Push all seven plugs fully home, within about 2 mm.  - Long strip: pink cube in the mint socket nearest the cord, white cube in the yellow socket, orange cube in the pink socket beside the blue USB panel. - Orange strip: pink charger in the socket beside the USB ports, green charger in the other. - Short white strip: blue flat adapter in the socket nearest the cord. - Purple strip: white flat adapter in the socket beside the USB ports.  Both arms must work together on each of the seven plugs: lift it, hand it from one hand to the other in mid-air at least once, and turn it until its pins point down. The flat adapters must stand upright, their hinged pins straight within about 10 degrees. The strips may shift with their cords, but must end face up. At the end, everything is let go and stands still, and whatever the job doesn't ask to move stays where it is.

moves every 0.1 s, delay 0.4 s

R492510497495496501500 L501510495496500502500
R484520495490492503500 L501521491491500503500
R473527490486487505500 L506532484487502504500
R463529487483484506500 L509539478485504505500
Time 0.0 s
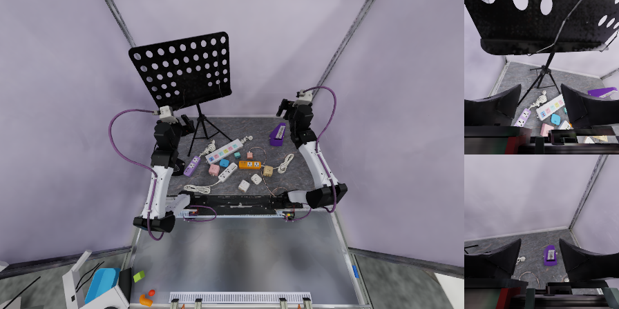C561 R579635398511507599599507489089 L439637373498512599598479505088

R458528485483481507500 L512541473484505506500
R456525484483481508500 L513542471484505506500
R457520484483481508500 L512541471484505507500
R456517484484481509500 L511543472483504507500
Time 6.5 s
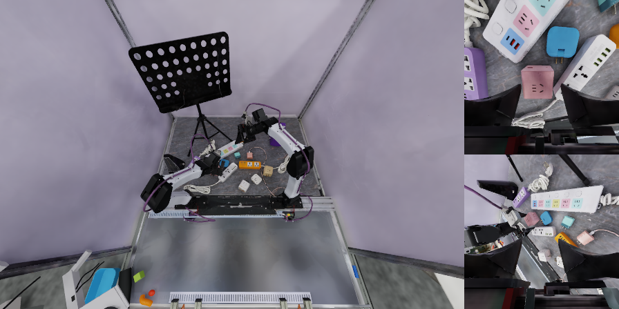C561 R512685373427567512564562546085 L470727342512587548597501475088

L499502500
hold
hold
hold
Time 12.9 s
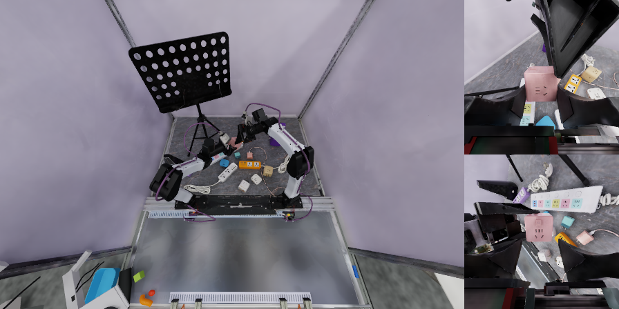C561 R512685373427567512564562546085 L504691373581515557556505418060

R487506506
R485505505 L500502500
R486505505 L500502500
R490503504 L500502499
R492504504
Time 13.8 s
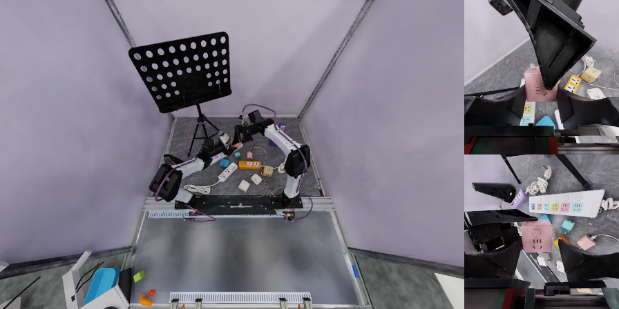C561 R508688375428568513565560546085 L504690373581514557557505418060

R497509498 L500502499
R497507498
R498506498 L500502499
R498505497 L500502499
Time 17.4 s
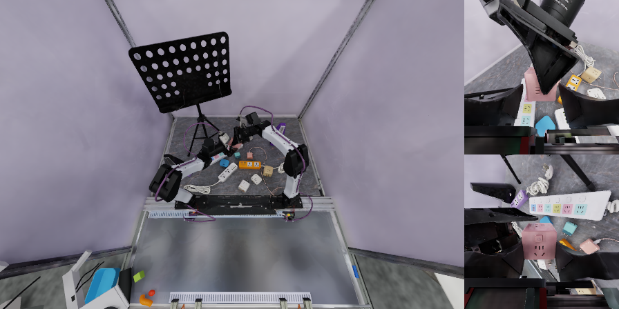C561 R505691375428568513565560546060 L504690373581514557557505418079

R504516529514502478490 L465515480489502503490
R503522528514501475490 L465520490485502504490
R503523527514501474490 L467528503481502505480
R505521529515501473490 L470535510478502505487
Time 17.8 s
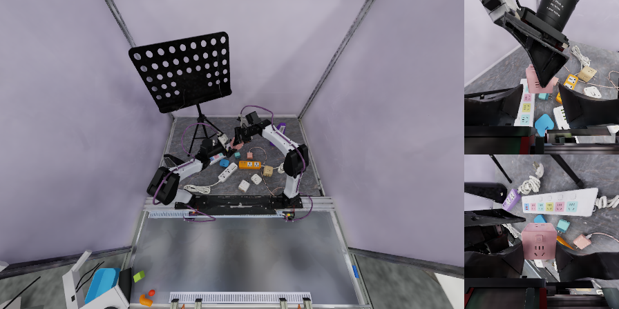C561 R508693377435574518572552546060 L502688370583513555555505416079

R499516535517501477490 L475529514478503504483
R495511538518501481490 L479523515480503503491
R494507532515500487490 L485519509484503502493
R498511520511500490490 L489517505487503502500
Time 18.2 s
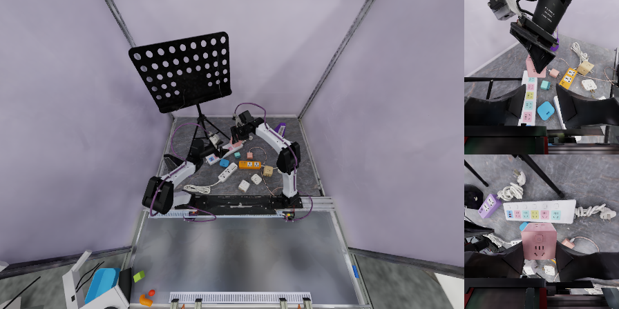C561 R507700386455584529582526551060 L489690369581519555556497417058

R502514511507500493490 L492516503489503501500
R501515508506500495490 L492514506490502501500
R500519505504500495490 L492512507491501501500
R500519503503499496490 L493511506492501501500
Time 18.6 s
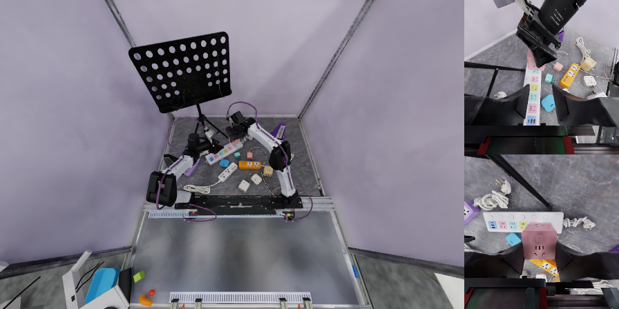C561 R504705393467586538584508554060 L483693374581527552557487419049

R499514504503499497490 L495510504493502501500
R500514503502499497490 L495510503494501501500
R501513502502500497490 L496509503494501501500
R502515501501500497490 L496509504494501501500
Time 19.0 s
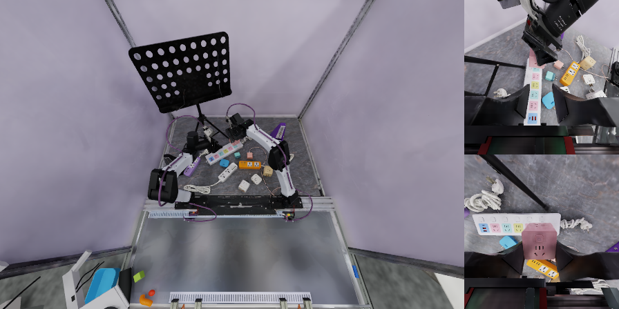C561 R505708394470586541584504553060 L481694376581529551557483419049

R503517499500499496490 L495508505495501501500
R503516499500499496490 L495509505495500501500
R502513500501499497490 L496510503495500501500
R502512501501499497490 L497509502495501501500
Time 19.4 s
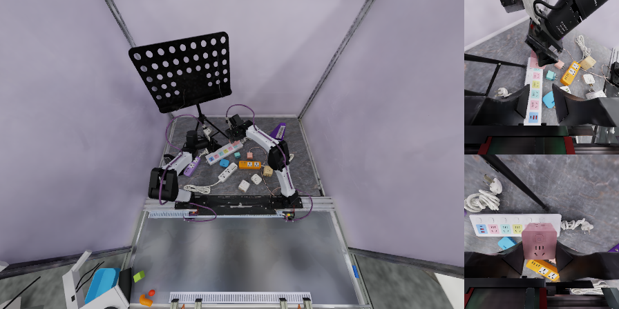C561 R505710394470586541584504554060 L480694377581530551557482420049

R501510501501499497490 L498509502495501501500
R500507502 L498509502495501501500
R500507502 L498509501495501501500
R500506502 L498509501495501501500
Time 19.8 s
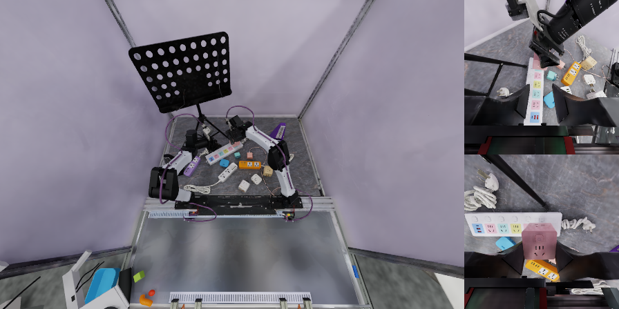C561 R505712394471587540584503554060 L479694378581530551557482420049

R500506502 L498508500496501501500
R501504501 L499506499
R501503501 L500503499
R501502500
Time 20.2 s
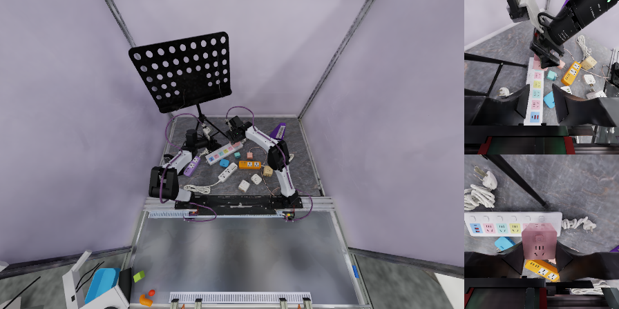C561 R505713394472587540584503554060 L479694379581531551557481420049

hold
hold
hold
R500502500
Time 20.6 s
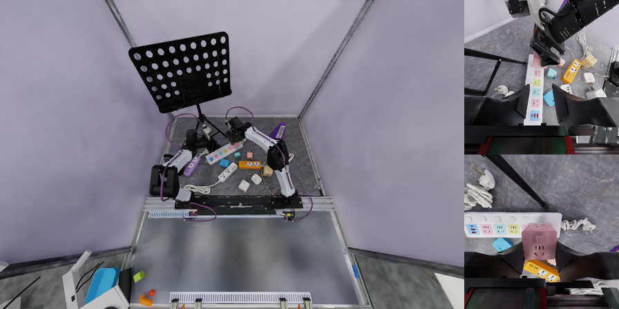C561 R505714394473587540584501555060 L479696378581533549557479420049

R500504501
R500507501
R501508501499501500490
R501508501
R501506501
R501503501
hold
